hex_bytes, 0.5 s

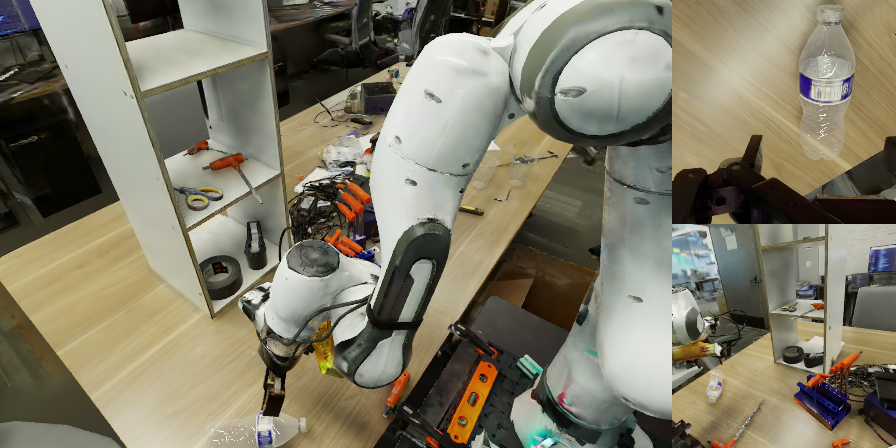R -126 686 349, -28 96 -1, 7 1 -100, 82. Camera 855, 0 65 76, 100 0 0

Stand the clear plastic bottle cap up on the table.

85389B88F7E683F7B5000
